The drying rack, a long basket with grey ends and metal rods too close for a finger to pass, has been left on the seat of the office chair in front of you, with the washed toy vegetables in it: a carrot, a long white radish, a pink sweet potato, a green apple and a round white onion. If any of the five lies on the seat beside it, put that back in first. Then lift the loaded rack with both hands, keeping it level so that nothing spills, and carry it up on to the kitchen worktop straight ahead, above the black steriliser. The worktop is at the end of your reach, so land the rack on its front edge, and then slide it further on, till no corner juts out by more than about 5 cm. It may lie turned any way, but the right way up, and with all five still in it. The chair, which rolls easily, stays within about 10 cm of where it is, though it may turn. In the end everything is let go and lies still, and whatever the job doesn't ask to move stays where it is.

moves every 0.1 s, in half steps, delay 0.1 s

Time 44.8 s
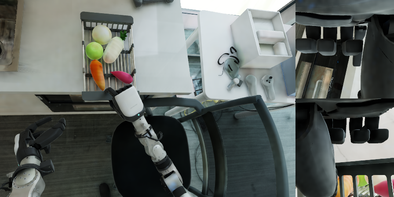C569 R512689307450560562540580455008e575688226 L470678278538532587579440487045e479643194

R505500554
R504506541501504503498
R506504522
R506504511
R507502505
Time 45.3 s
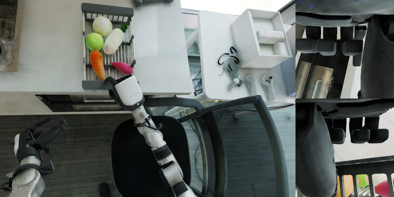C569 R512689316449559563538581455008e571676233 L470678277538532587579440487045e479643194

R507502505
R505502504
R507502505
R507502505
R505502504
R505502504
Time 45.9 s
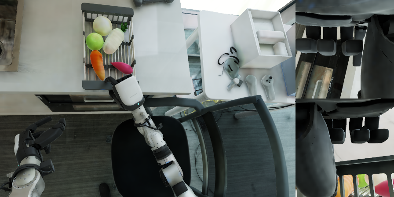C569 R512689316449558563538581455008e571676233 L470678277538532587579440487046e479643194

R505502504
R504502502
hold
hold
hold
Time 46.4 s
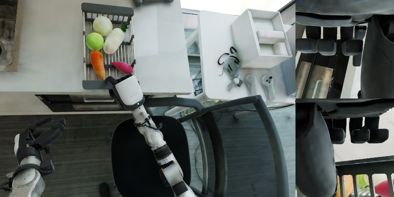C569 R512689316450559563538581455008e571676233 L470678277538532587579440487046e479643194

hold
R502500501500500500540
R502500501500500500540
R500500500500500500535
R493492497501498503519
R489488495503496503510
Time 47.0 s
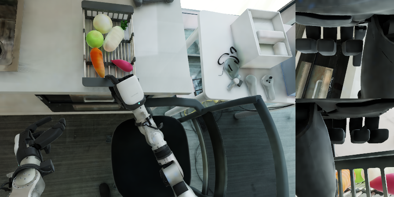C569 R514691317452561563539579453042e571676233 L470678277538532587579440487046e479643194

R487484494503496503505
R489486495503496503505
R488486497503498503505
R501474483
R516462472
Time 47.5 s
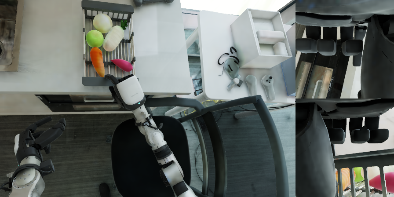C569 R514692317452561563539579453047e572678232 L470678277538532587579440487046e479643194

R530440441503496503500
R545424428504498506500
R552416420508498508500
R551416424511500509500
R541430441509500508500
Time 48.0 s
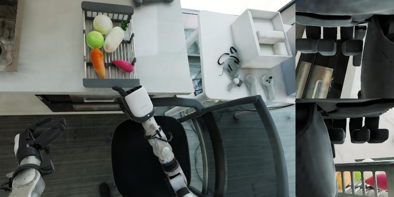C569 R523687303453564561542577451048e582692224 L470678277538532587579440487046e479643194

R532446457508500508500
R520460478508502508500
R512472492506502507500
R506478501505502504500
R505484502
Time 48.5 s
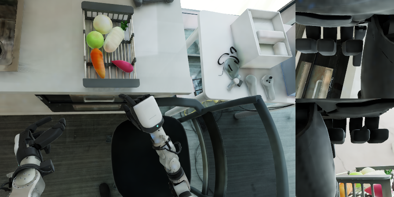C569 R527681296451562562540579453048e587696219 L470678277538532587579440487046e479643194

R507482503505502504500
R505480504505502504500
R505484504505502504500
R503490503
R502496501
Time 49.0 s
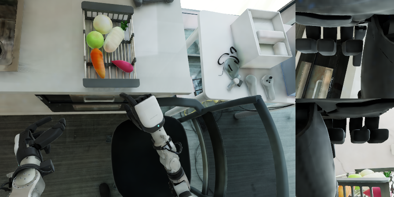C569 R528680296451560563538580454048e587696220 L470678277538532587579440487046e479643194

hold
hold
hold
hold
hold
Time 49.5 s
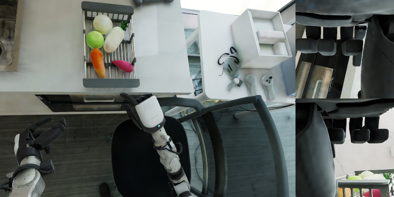C569 R528679296451560563538580454048e587696220 L470678277538532587579440487046e479643194

hold
hold
hold
hold
hold
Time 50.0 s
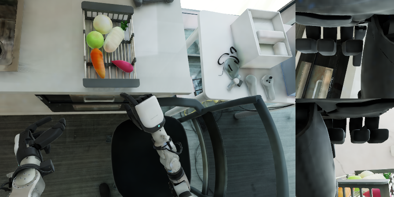C569 R528679296451560563538580454048e587696219 L470678277538532587579440487046e479643194

hold
hold
hold
hold
hold
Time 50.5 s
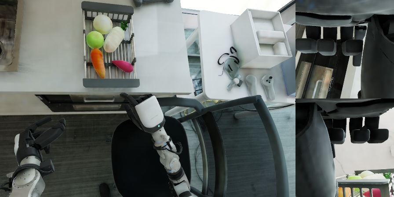C569 R528679296451560563538580454049e587696219 L470678277538532587579440487046e479643194

done
